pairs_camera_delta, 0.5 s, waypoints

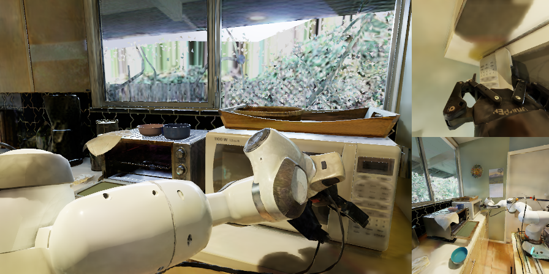R 360 197 628, 74 57 35, -28 -20 94, 88. Camera 434, -1 -98 -18

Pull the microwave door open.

position x=-6 y=+7 z=-35 rotation rx=-1.4 ry=+3.8 rz=+0.8 grip=-1
